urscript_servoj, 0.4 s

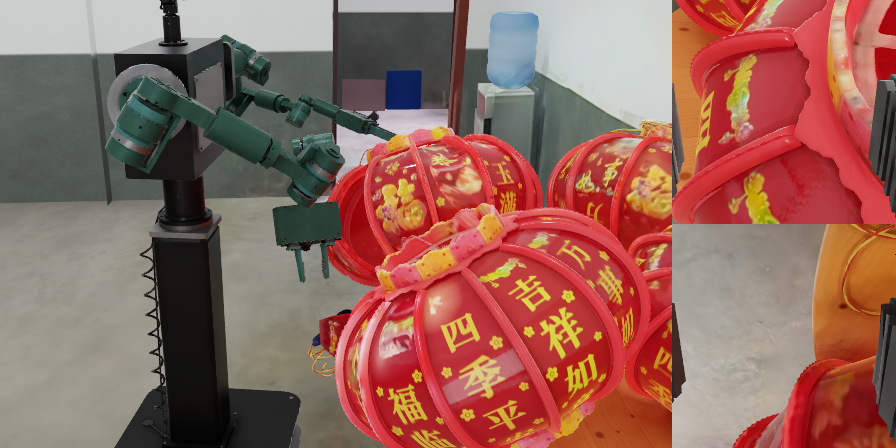R joints -32 95 13 -78 45 119 -27, 299 -156 221, 17 -39 -91, 89 45 -3, 51. L joints 117 45 -91 -120 10 22 -69, 449 513 391, 91 -28 -31, -21 -95 23, 50. Camera 520 -1777 943, -10 93 -34, 99 10 0
servoj([-0.5654, 1.6626, 0.2248, -1.3700, 0.7858, 2.0820, -0.4735]) # right
rq_move(92) # right
servoj([2.0448, 0.7811, -1.5951, -2.0927, 0.1828, 0.3895, -1.2011]) # left
rq_move(95) # left

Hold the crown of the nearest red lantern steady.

servoj([-0.5631, 1.7245, 0.1740, -1.3039, 0.7509, 2.0390, -0.5700]) # right
rq_move(96) # right
servoj([2.0200, 0.7527, -1.5784, -2.0785, 0.1486, 0.3770, -1.2196]) # left
rq_move(96) # left
